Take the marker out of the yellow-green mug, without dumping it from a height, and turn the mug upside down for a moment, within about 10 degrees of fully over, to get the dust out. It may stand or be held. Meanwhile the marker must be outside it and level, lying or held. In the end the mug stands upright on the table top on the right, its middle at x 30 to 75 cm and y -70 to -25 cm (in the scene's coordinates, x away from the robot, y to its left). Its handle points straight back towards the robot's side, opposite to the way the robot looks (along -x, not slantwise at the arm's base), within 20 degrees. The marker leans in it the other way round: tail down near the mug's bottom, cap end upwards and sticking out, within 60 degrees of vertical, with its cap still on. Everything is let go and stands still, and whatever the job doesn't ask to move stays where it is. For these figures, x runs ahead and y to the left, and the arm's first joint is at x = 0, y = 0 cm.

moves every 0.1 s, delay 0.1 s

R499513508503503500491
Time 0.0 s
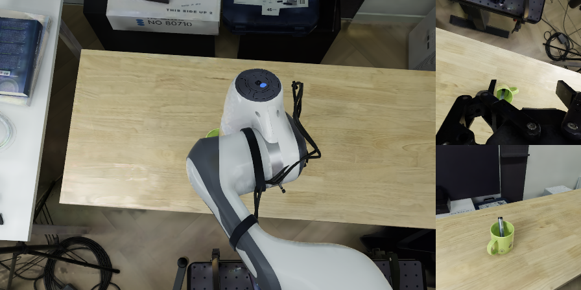C578 R510736283491596475403486479088e557636192

R497525517506506499491
R497530518507507499493
R497537520507508498491
R497539522508509497491
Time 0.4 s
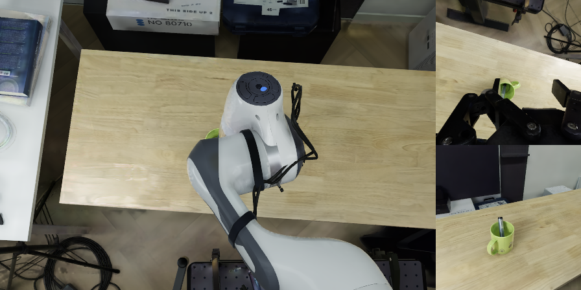C578 R510742287489597480402486483077e556636194

R497542524509510496494
R498532518507508496500
R498532518508508496491
R498533521509509496491
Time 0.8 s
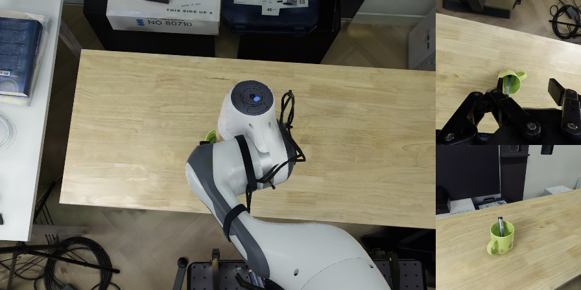C578 R508753294490599488401489490068e555637200

R497538524510510496493
R498531518507508497500
R498533519507508497490
R497534522508509496490
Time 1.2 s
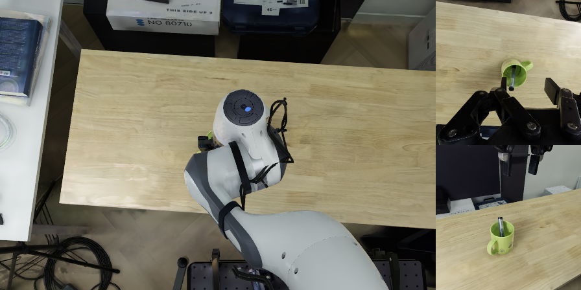C578 R507763300493600497400493497059e553639206

R497538525509510496494
R496531518507508497500
R495533519506508497500
R495531522507508497500
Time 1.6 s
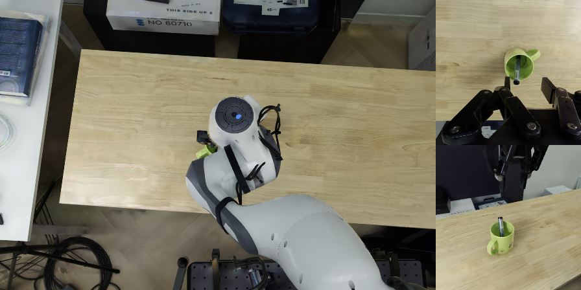C578 R507772306496600506400496505051e551641214

R495530524507508497500
R495528524506508498500
R495519519504506498500
R496515519503505499500
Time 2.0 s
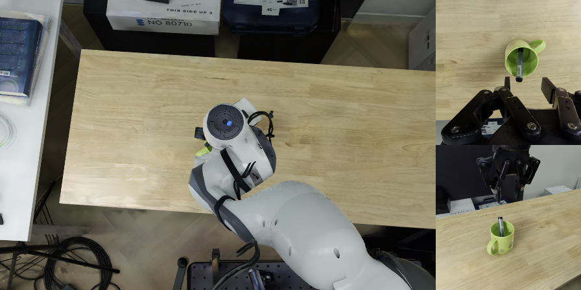C578 R506781311500599512401498512051e549644222

R496512518503504499500
R497510518503504499500
R497510516503503498500
R497509514503503498500
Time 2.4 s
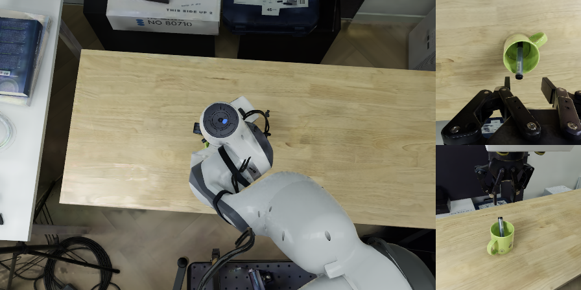C578 R506785315501599514401499516051e547647226

R497509513503502499500
R497508512503502499500
R498508512502502499500
R499507511502502499500
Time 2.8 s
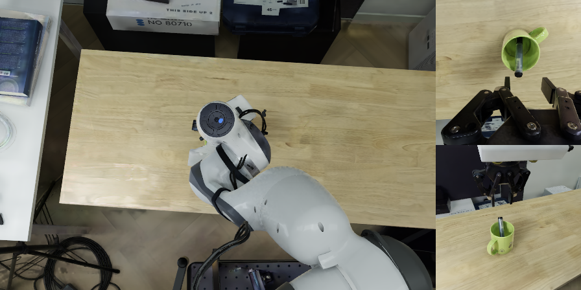C578 R505787317502599515402500517051e546649229

R499504509
R499503507
R499501506
R499501505
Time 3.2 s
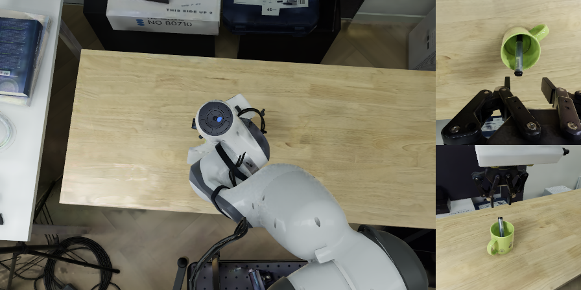C578 R505788319503599516402500518051e545650230

R500500505
R500501504
R500501502
hold
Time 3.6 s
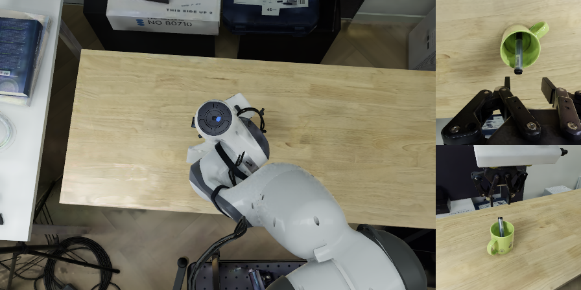C578 R505788320503599517402500519051e545650230

hold
hold
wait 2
R502514504500502500500
R503528507500504500500
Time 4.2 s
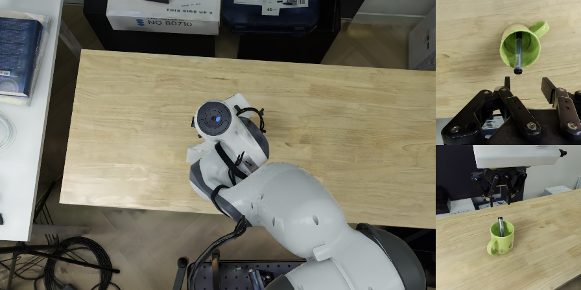C578 R505789320503598517402500519051e545651231

R503534508500505500500
R502540508500504500500
R500540508500503500500
R499534506
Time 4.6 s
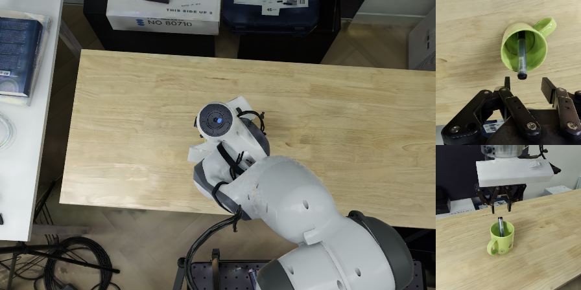C578 R506798321504598517403500523051e543655236

R499528505
R499519504
R499513504
R499508503
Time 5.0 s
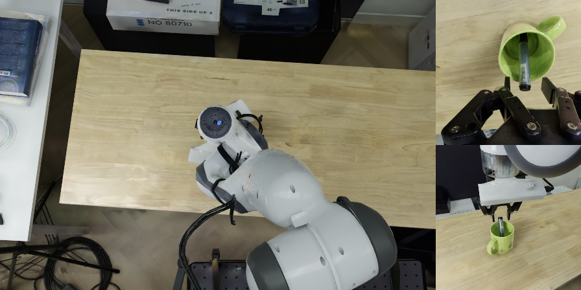C578 R506806322504598517403500524051e540660241

R499505502
R500503501
hold
R500501501500501500460
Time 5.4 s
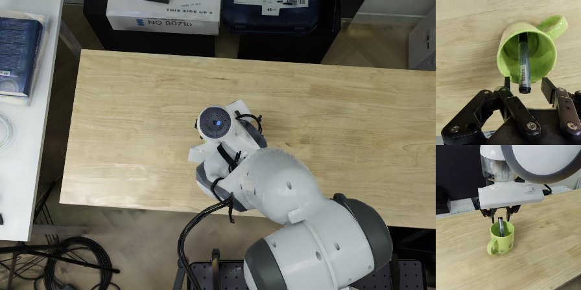C578 R506808323504598517403500524051e539661242

R500500500500501500460
R500500500500501500460
R500500500500500500462
R500500500499500500472
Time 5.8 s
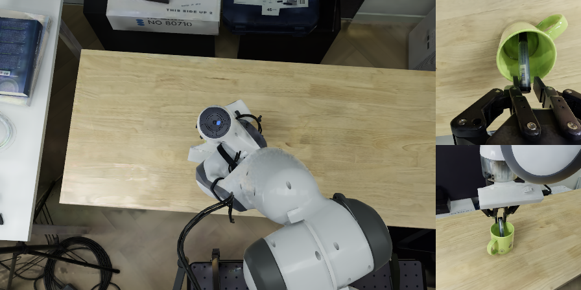C578 R506808323505598517403500525024e539661242

R500500500499500500481
R500500500499500500481
R500500500499500500481
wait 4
R502486503498501500490
R503471507497502501490
R505449512494505502490
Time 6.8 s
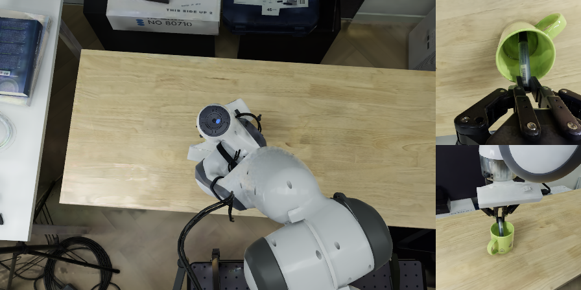C578 R506808324505599516403500526019e540661242

R506431514492506503490
R507420513489509504490
R507417511487511505490
R518432507484513507490
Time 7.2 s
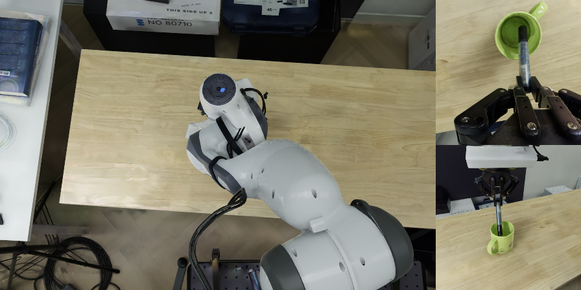C578 R507791330503600507406500535019e545657239

R528449504483514508490
R539473502485512508490
R545491501487511508490
R545501499488510508490
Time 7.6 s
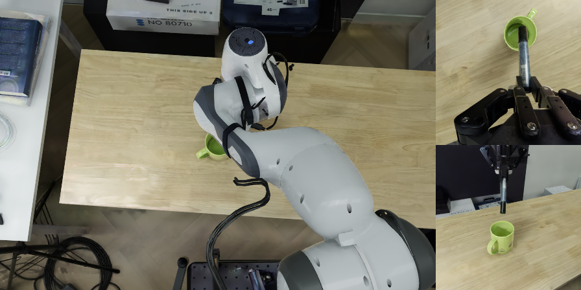C578 R516775332496600491413500549019e551653237

R543507498489509507490
R542510500490508507490
R542511500491508507490
R529509501494506505490
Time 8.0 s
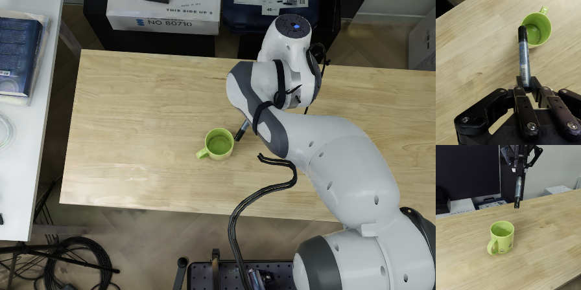C578 R531776331487597481419501558019e557655239

R530509501494505505490
R531510500494505505490
R537512500494506506490
R530510501495505505490
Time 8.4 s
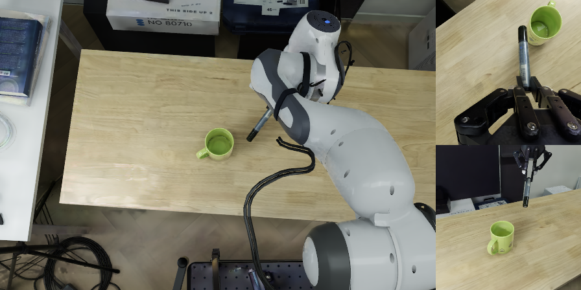C578 R541779331481595476423501563019e562657242

R532512501495505505490
R534513500495506506490
R538515500494507506490
R530511501496505505490
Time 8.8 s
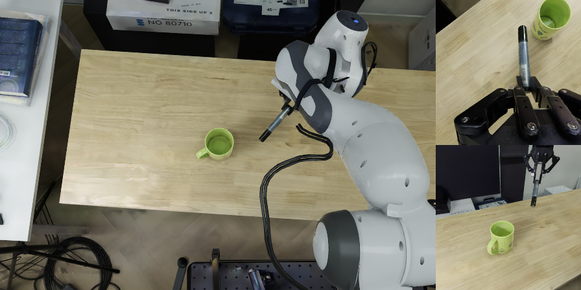C578 R553783331474592472428500569019e567661245

R532513502496505505490
R532515501495505506490
R537517501494506507490
R529514502496505505490
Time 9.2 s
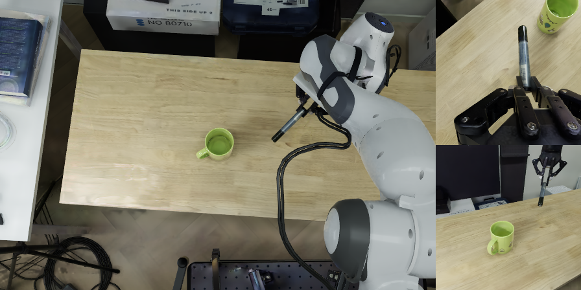C578 R562786330468590470431500573019e572664248

R531517503496506506490
R532519502495506506490
R536522502494507507490
R528518503496505505490
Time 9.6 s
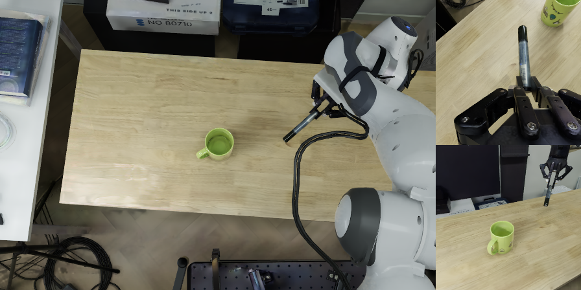C578 R572791330461586468436500577019e577670251

R528523503496506506490
R527527503496506506490
R529532503495507507490
R523525503496505506490
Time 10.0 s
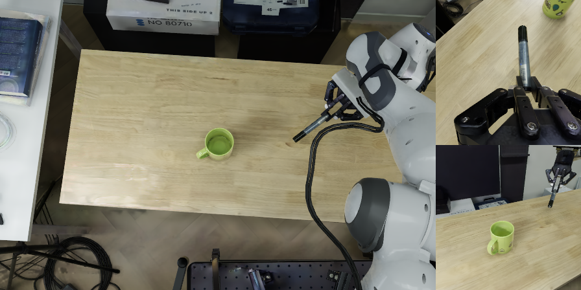C578 R581798330454582467441500581019e583678255

R516532504496505506490
R510538504496505506490
R506544504496506506490
R504535504497504504490
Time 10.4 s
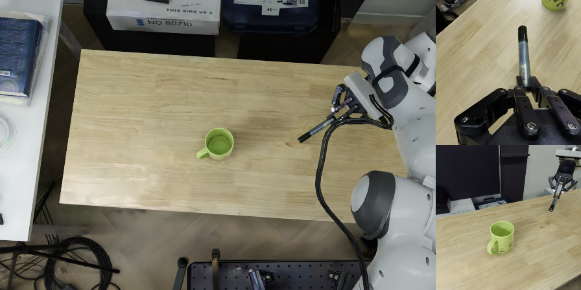C578 R586807330446577466447500585019e589688258

R503537504498504503490
R502534504498503503490
R501533504498503503490
R501531503498503503490
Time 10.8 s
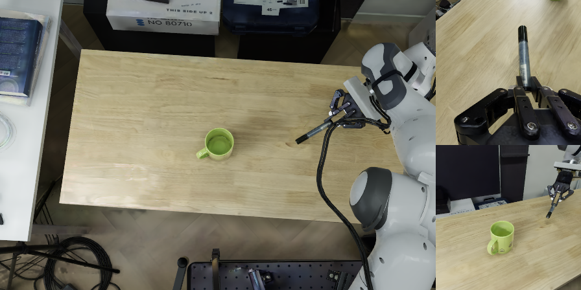C578 R587818330442575467450500587019e591698260

R501527503499502502490
R501522503
R500517503
R500513503
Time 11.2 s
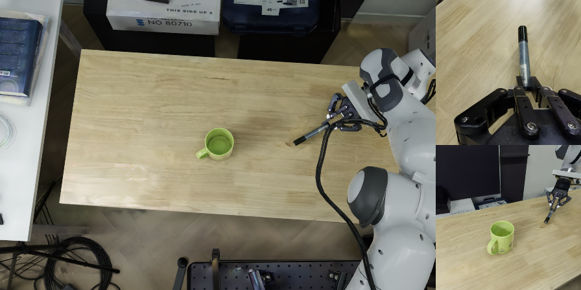C578 R587826330440573467451500587019e592706262

R500511503
R501508502
R501509501499501500490
R500509501
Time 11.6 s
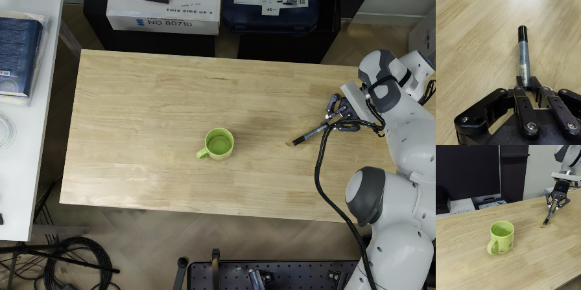C578 R587829331440573467452500588019e592709262

R500511500
R500509500
R500506500
R500503500
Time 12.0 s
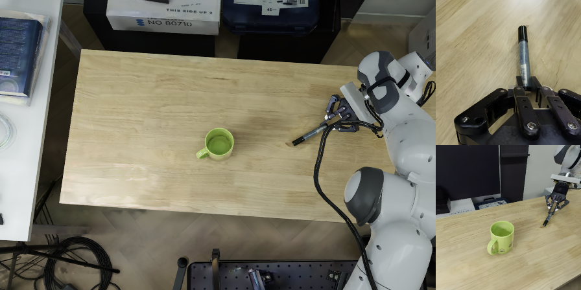C578 R587831331440573467452500588019e593712262

R501502500
R501502500
R501502500
R501502500
R501502500
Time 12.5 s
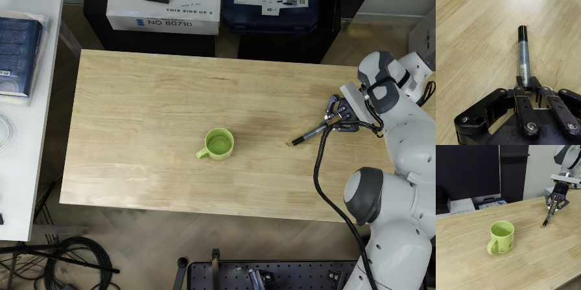C578 R587831331439572467452500588019e593712262

R501502499
R501502499
R501502499
R501502499
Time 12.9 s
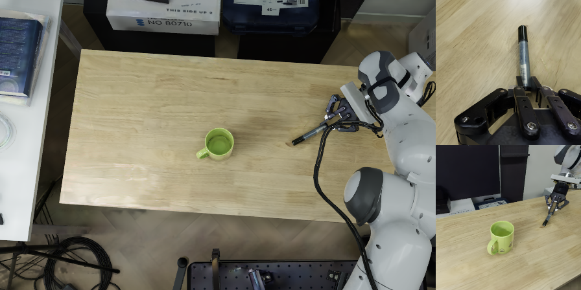C578 R587831331439572467452500588019e593712262

R501502499
R501502499
R501502499
R501502499
R501502499
R501502499
R500501500501500500518
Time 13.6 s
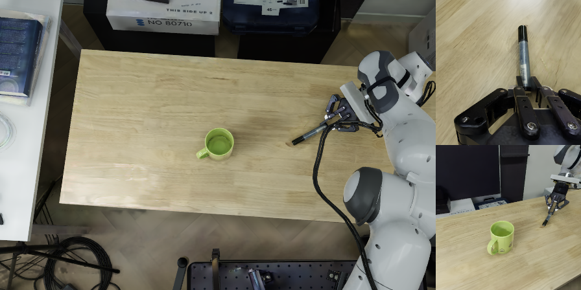C578 R587831331439572467453500588019e592712262

R500500500501500500518
R502482502502496498518
R504463505503493496511
R499442504506486492500
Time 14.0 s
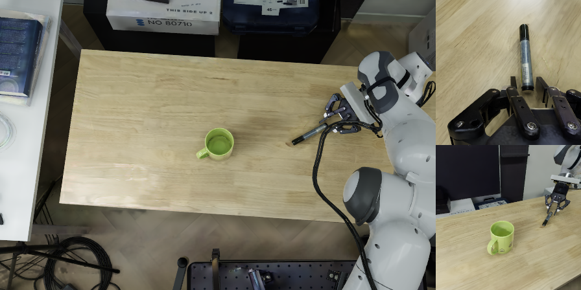C578 R587831331440573467452501588036e592711262

R494426500508480489500
R483421491510476487500
R476424483511475487500
R464436474512475487500
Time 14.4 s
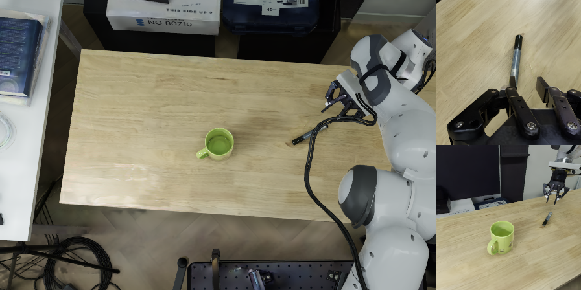C578 R586815336453581464440500580037e586698262

R457447467513475488500
R454461463512477490500
R454471462511478491500
R456477463511480493500
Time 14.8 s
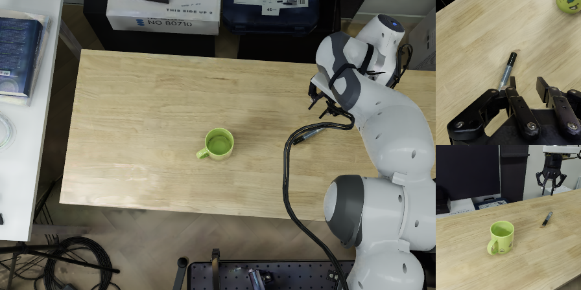C578 R572801334471589466425501566037e574678257

R470483469508485495500
R470485471508486496500
R468486474509485496500
R462486474510484496500
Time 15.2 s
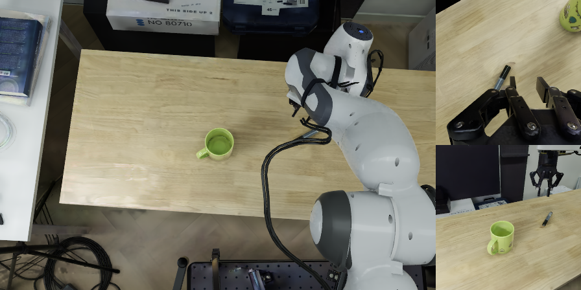C578 R560798329481593469417501555037e565667251

R467486477508486497500
R464486476509486497500
R463487477509486497500
R459489476510486496500
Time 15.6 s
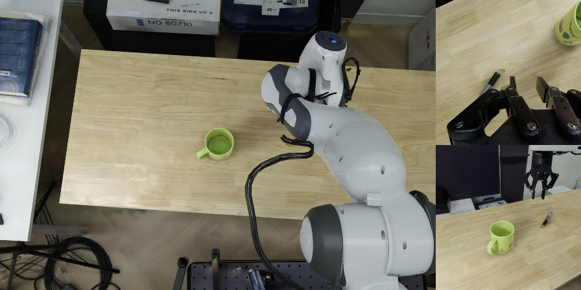C578 R550797326486595473412500547037e561662247

R467489478508488497500
R466490478509488496500
R464490478509487496500
R460490478510486496500
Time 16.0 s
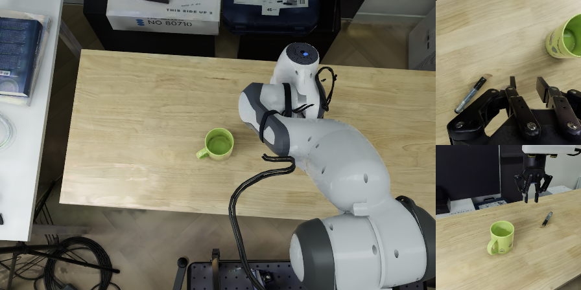C578 R537797322492597479407500536037e556658243

R467490479509489497500
R467491479509489498500
R470493481509488498500
R472493481509488498500
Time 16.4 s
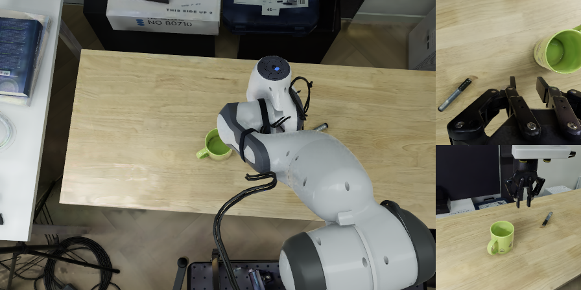C578 R527797320495599485404500528037e552657241

R474494482509489498500
R478493483508490498500
R485491485506492498500
R489492487506493499500
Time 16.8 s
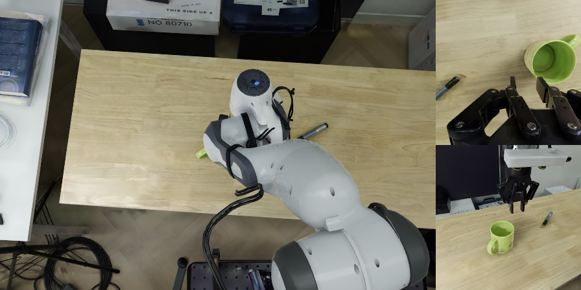C578 R519799317498599490402500520037e549656239

R492494489506493499500
R492495489507492499500
R492496488506492499500
R491496487506492499500
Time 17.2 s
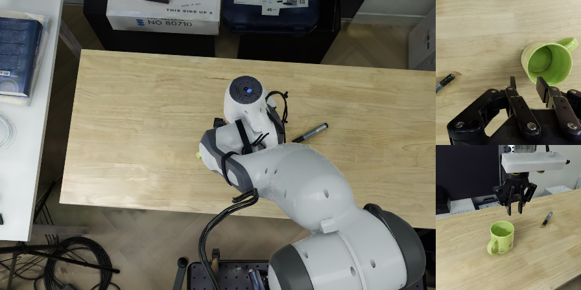C578 R517800317499600494401500515037e548655238

R490496488506493500500
R492496489506493500500
R494494490504494500500
R497493490503495499500
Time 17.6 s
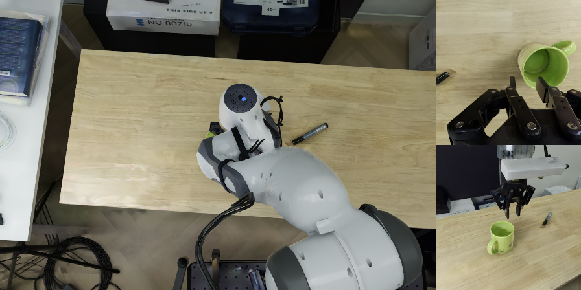C578 R515801316499600497401500512037e547655238

R498492491503496500500
R498492492503496500500
R498492492503497500500
R498492491502497500500
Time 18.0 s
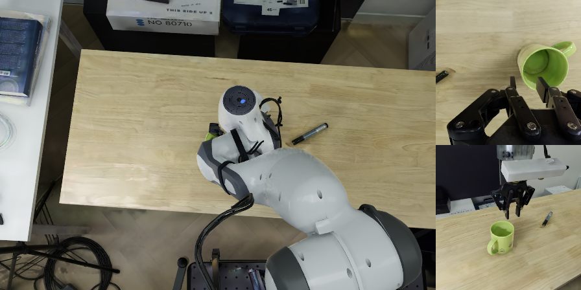C578 R514801315500600499400500510037e547655238

R498492492
R499494495
R501497498
hold
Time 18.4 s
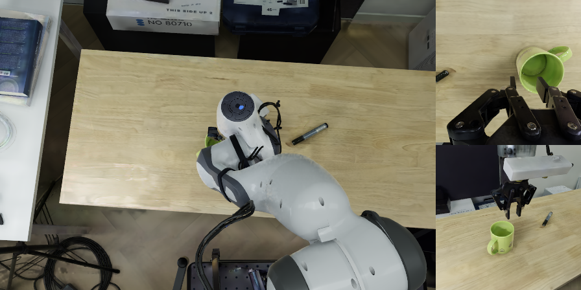C578 R514799313500600500400500508037e547653236

R501502502
R500503502
R500502502
R499502502
